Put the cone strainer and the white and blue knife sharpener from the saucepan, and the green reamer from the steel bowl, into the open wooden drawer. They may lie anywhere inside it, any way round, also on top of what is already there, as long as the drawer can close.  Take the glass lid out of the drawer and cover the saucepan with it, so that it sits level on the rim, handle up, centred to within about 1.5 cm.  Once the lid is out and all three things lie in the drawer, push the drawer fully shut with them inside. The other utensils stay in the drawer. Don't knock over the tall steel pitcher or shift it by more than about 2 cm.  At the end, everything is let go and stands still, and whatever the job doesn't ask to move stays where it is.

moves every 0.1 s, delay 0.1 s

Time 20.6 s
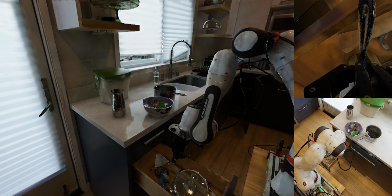C522 R538664409473596494520500402007e602507398

R501498501
R501498501
R501498501
R501498501
R501498501
R501498501
R501498500
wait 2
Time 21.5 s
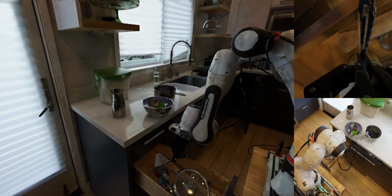C522 R538664409473596495520500402007e602506398

hold
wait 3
R503491499500503498493
R505481498500507497493
R506477498500514495493
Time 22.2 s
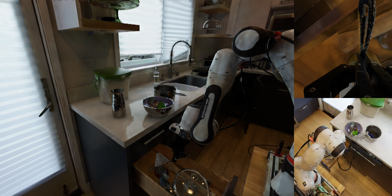C522 R538663409473596495519500402007e602506397

R506476498500520493493
R504483498499524492493
R502489498499526492493
R500495498498527492493
